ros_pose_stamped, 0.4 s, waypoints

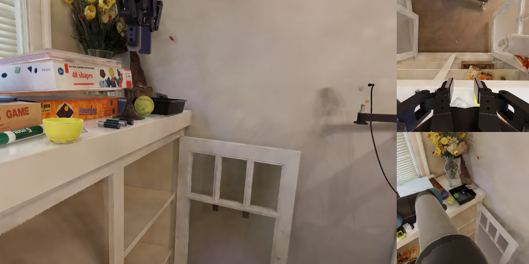R 555 -122 173, -1 0 -100, 25 97 0, 32. Camera 458 325 103, -2 -98 -18, -100 1 6
pose: {position: {x: 0.5554, y: -0.1220, z: 0.1732}, orientation: {x: -0.127, y: -0.992, z: 0.001, w: 0.003}}
gripper: {position: 0.0318}

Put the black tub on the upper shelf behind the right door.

pose: {position: {x: 0.5910, y: -0.2518, z: 0.1434}, orientation: {x: 0.069, y: -0.990, z: 0.120, w: -0.030}}
gripper: {position: 0.0315}
